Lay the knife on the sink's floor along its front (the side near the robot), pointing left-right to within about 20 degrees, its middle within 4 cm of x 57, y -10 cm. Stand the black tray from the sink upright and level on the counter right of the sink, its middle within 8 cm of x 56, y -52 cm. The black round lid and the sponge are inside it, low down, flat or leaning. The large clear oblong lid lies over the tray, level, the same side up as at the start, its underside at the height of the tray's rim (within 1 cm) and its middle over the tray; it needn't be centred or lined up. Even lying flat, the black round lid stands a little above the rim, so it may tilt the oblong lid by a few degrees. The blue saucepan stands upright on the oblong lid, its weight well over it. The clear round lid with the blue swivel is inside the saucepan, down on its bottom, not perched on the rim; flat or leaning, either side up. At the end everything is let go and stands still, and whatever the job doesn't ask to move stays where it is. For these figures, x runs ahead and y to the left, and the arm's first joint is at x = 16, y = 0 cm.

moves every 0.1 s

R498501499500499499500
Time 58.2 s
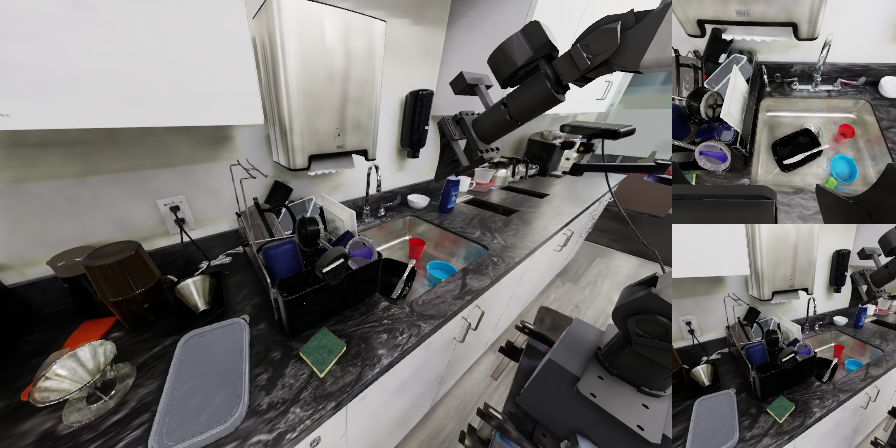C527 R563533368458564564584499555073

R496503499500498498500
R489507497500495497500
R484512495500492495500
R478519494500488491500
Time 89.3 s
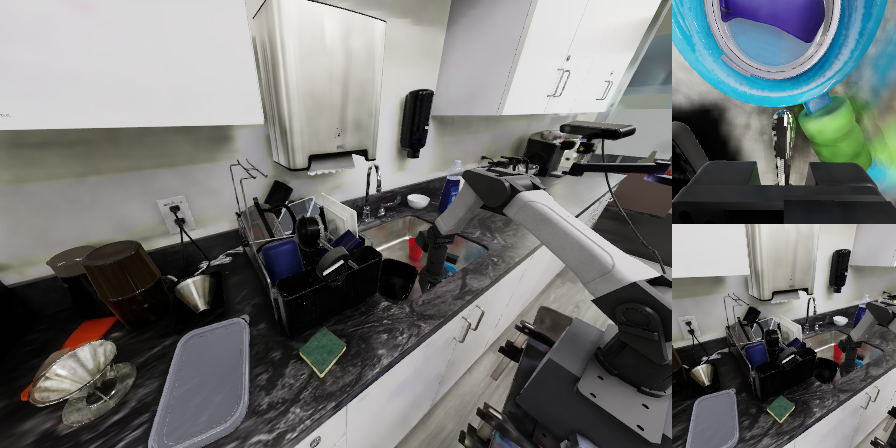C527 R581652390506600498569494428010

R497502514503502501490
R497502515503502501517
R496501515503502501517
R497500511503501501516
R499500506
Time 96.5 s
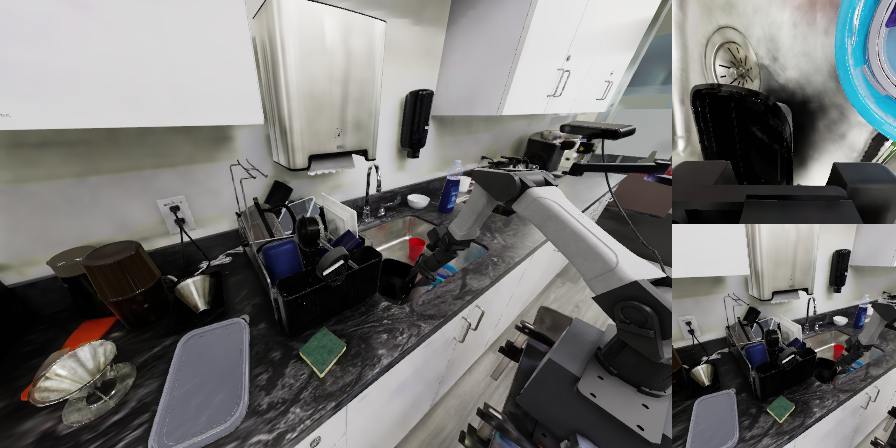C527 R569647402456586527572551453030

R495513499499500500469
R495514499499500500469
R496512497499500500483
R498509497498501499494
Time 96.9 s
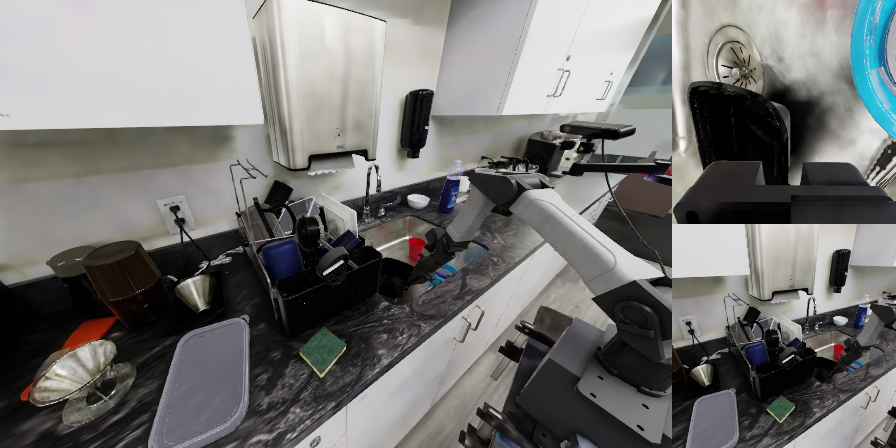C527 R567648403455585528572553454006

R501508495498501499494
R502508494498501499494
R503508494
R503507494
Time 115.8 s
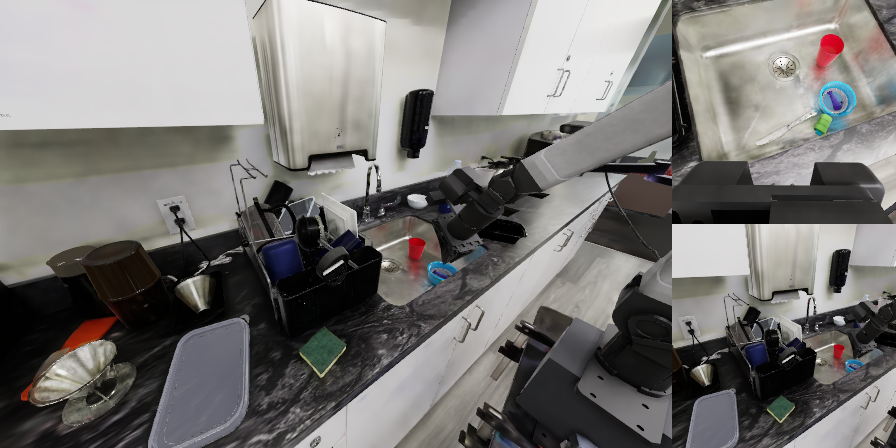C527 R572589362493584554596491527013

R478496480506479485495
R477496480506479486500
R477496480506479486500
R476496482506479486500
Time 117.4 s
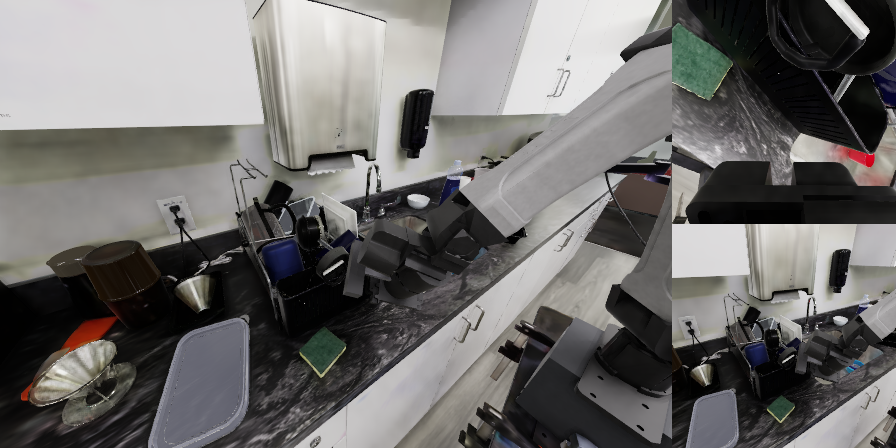C527 R532592334479582554515448584000

R461501495510477489500
R459502497510476490500
R456503499511476490500
R459504500511477490500
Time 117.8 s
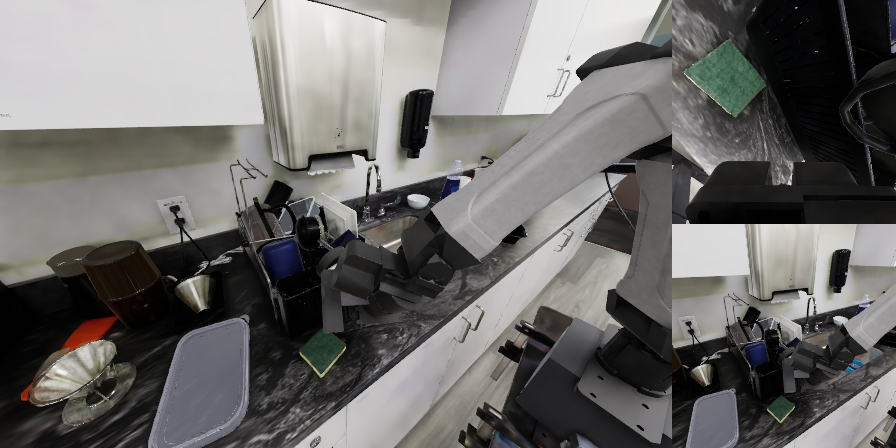C527 R521595331474581553489443581000

R470502501509483492500
R474501502508485494500
R475499502508487495500
R474500501507487496500
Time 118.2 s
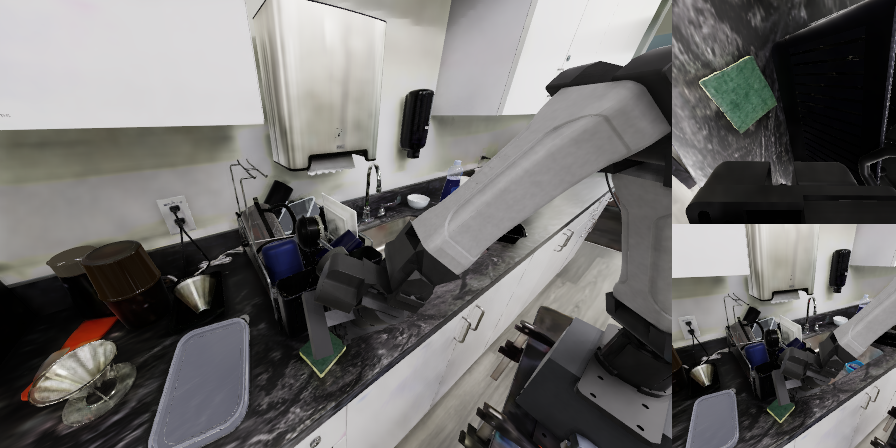C527 R514597331471580553472440575000

R479500500506490496500
R481500501506491497500
R483499501505493498500
R483500501505493498500
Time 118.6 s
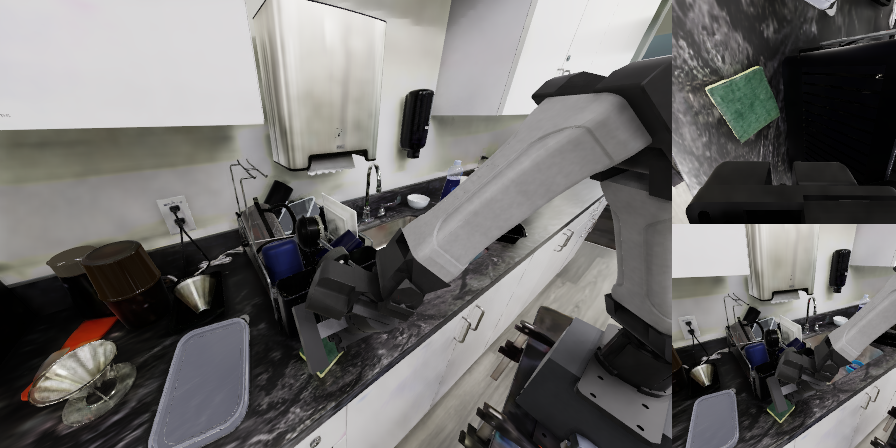C527 R510598330470580552463440571000

R483500500505493498500
R485499500504494499500
R486499500504495499500
R486499500504495500500
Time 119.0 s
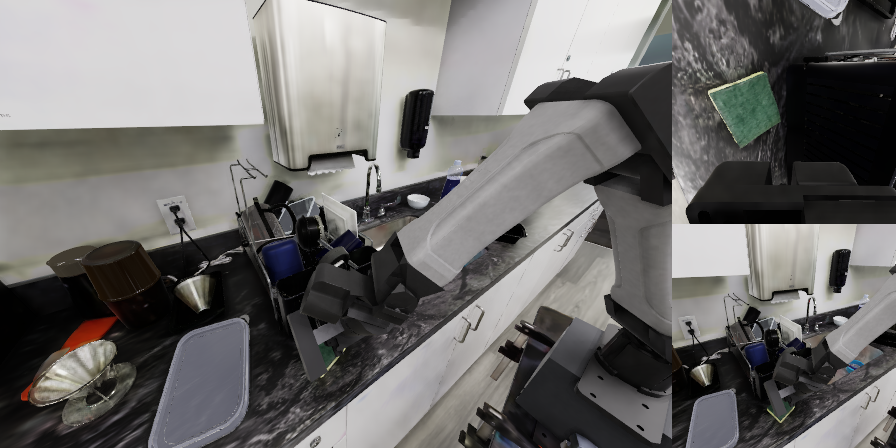C527 R508599330469579552458439568000

R487499500504497500500
R490499500503498500500
R492498500503499501500
R493498501
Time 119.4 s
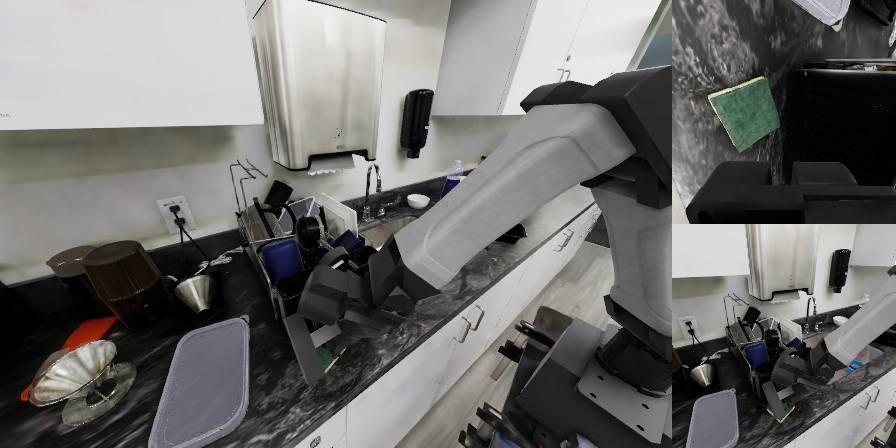C527 R506599330468579552457439566000

R494498501
R494498501
R494498501
R496499501
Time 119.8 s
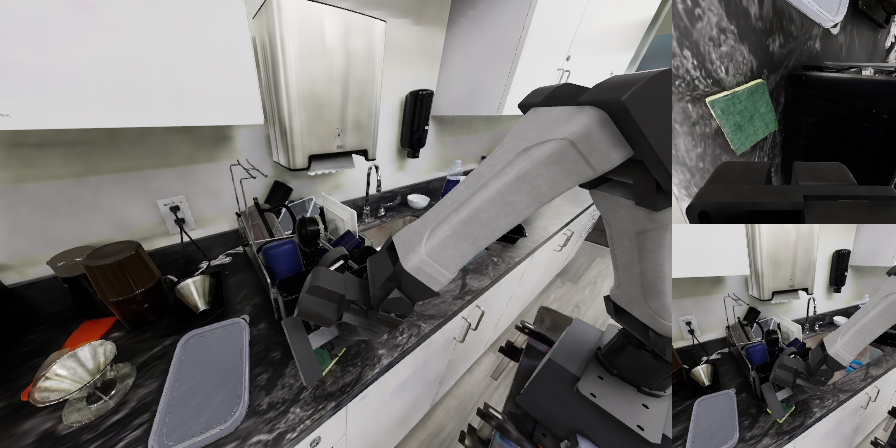C527 R505599330467578553457438565000

R498499501
hold
hold
hold
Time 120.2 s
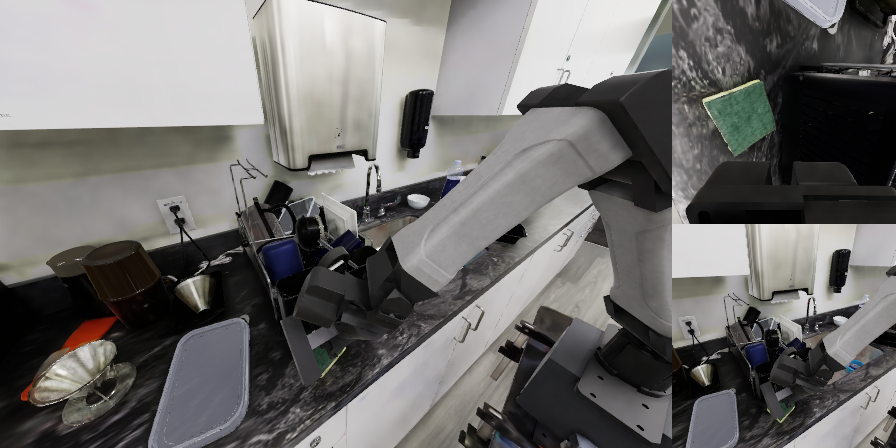C527 R505599330467577554457437564000

R498500500500502502500
R497500500501504505500
R495500501502508511500
R494501502502512515500
R499507503502514515500
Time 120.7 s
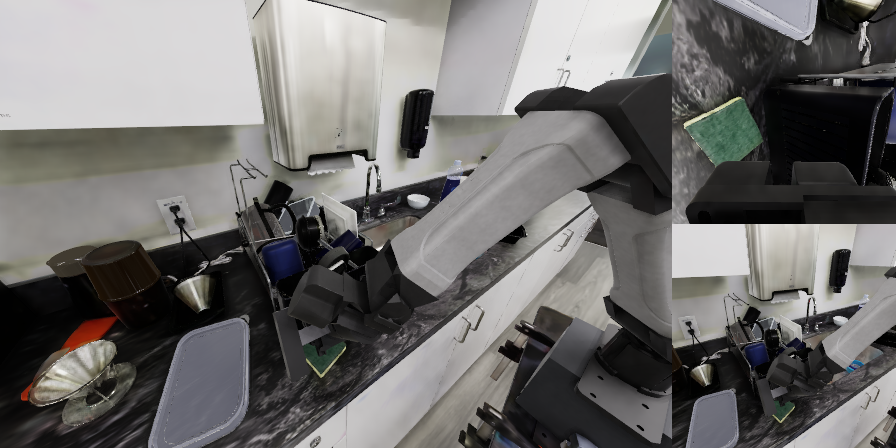C527 R499597331460570558470430564000

R503514505501514512500
R506529509500512507500
R506540512500509504500
R508535511499506501500
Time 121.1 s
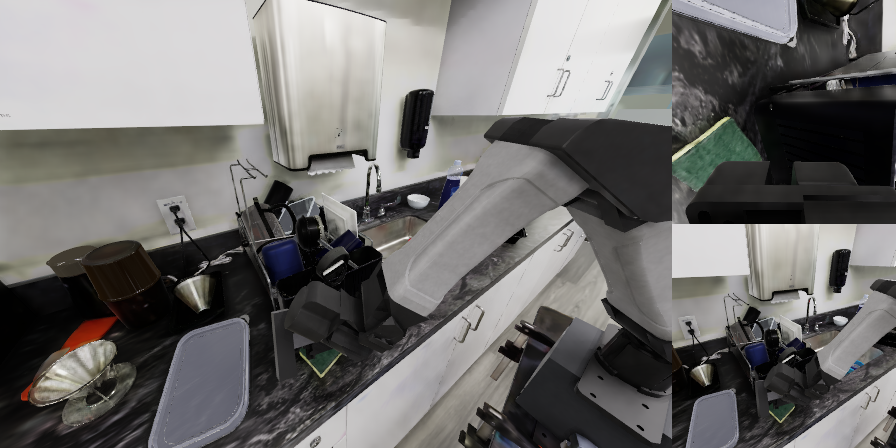C527 R497604332457565563483426565000

R508530509499504499500
R505523511499504500500
R505522512499504500500
R505522512499503499500
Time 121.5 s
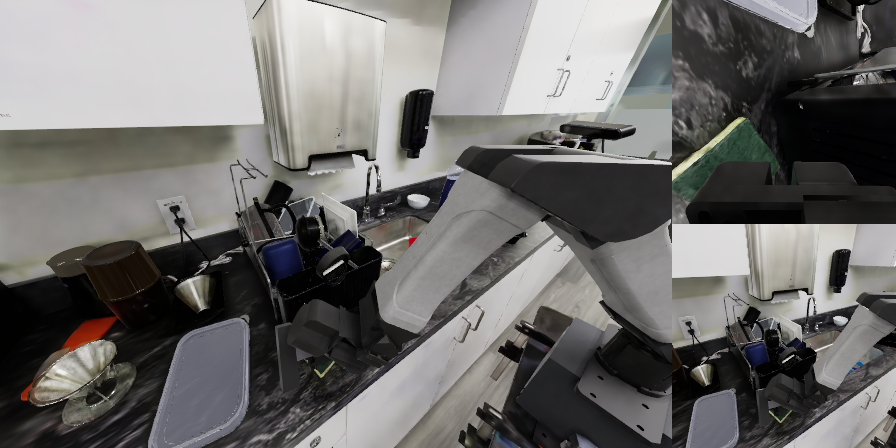C527 R497613333459565564483426565000

R503515511499503500500
R501510510499503501500
R501505509499502501500
R502502508
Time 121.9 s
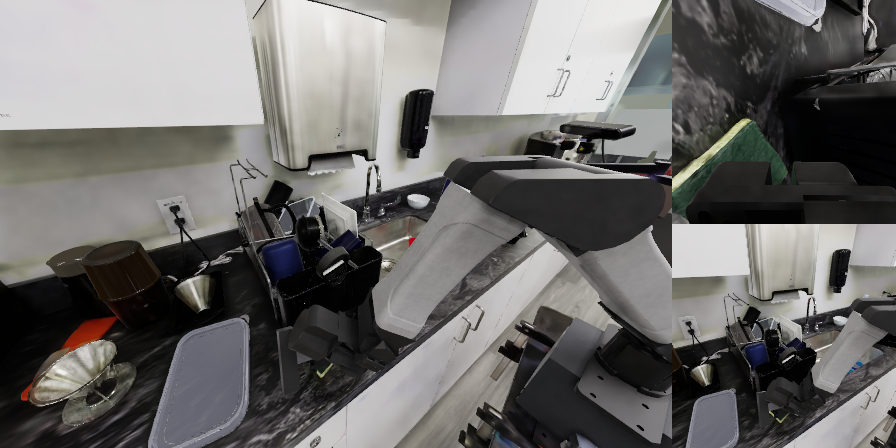C527 R497616334459565564484426565000

R502502505
R501502503
R498502497
R496502491
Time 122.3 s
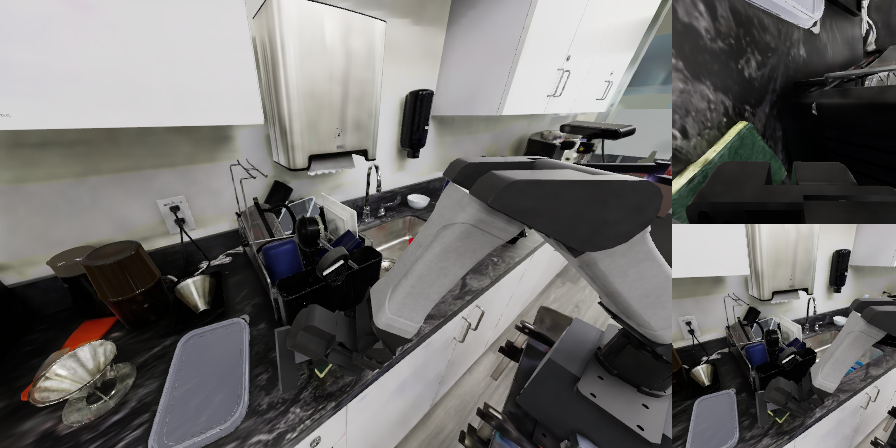C527 R496615334459565564484426565000

R491502479498503500500
R487503468498503501500
R488502472498502503500
R487502471498503503500
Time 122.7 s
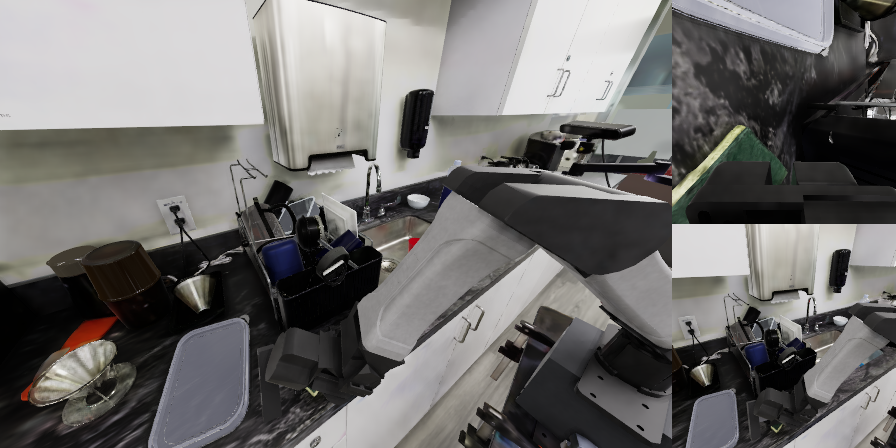C527 R491615324459566563482426565000

R488503471498504501500
R491503479499504502500
R491503478499503504500
R493503478499503502500
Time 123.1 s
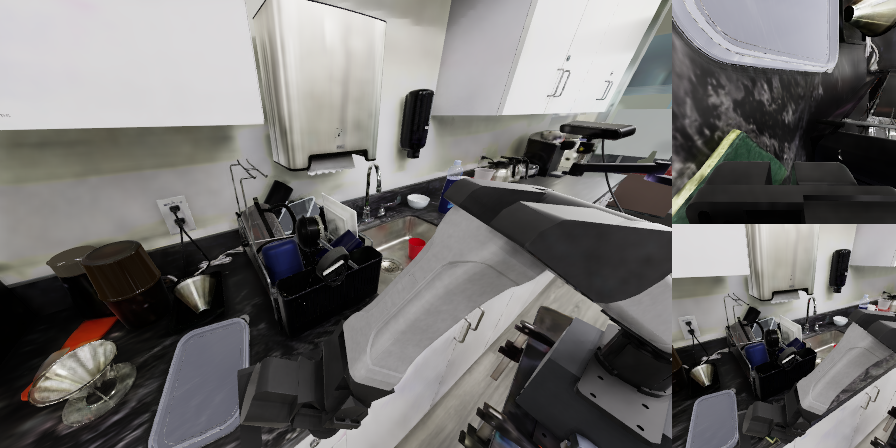C527 R487615317460565564483426565000

R494503483499503501500
R495502486499503502500
R499496493499503502500
R502491499499503501500
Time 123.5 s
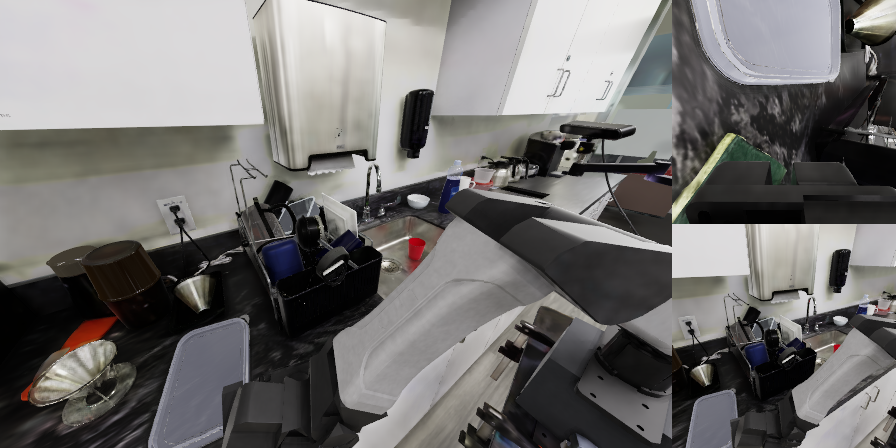C527 R485615312460565564483426565000

R504482501497501499500
R503472500495499499500
R499467495491494498540
R494462490486490497540
